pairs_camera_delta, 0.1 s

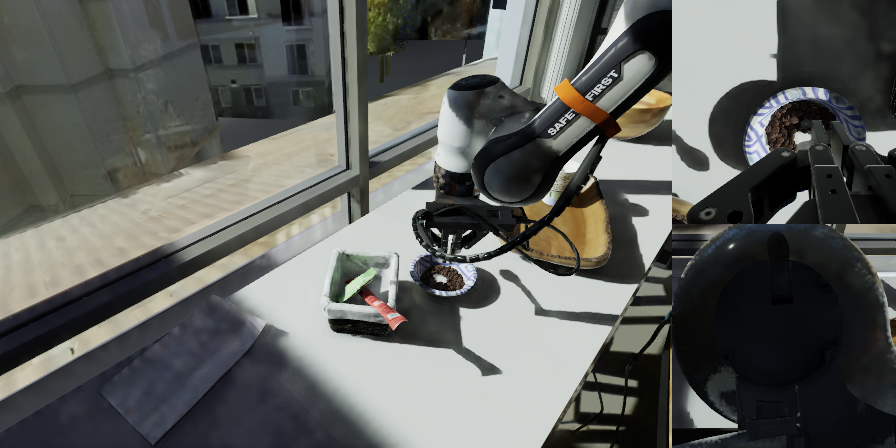R 222 63 779, 7 78 63, -98 -5 17, 9. Camera 641, -5 -83 -56

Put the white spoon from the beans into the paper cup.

position x=+1 y=+0 z=-2 rotation rx=+0.0 ry=-0.1 rz=+0.1 grip=-9
